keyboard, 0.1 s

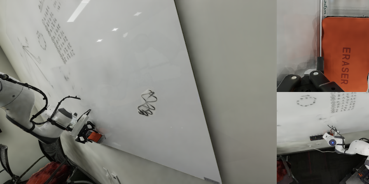R -466 389 811, 32 88 35, -59 47 -66, 63. Camera 614, -8 23 97, 94 34 0

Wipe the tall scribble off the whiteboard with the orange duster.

> a4 r14 s4 x1
